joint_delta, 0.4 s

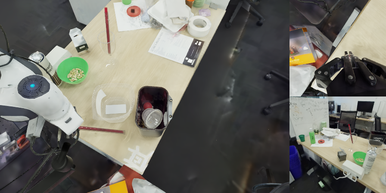R joints -27 13 -11 -152 7 163 -2, 320 -270 101, -1 1 -100, 70 71 0, 8. Camera 331 -630 845, 34 30 -89, 67 -75 1

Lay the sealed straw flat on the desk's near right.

R484600552518566589499501
